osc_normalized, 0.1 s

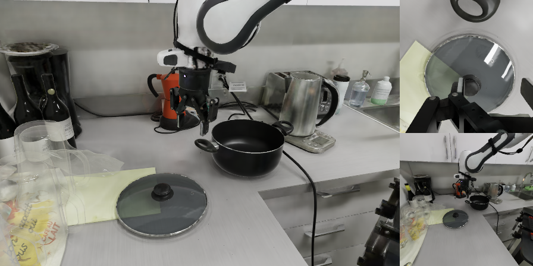R 662 188 201, 1 4 -100, -100 -6 -1, 70. Camera 256 654 515, 56 -69 -46, -77 -64 2

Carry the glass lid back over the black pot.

[0.011, 0.059, -0.021, -0.001, -0.001, 0.058, -0.60]
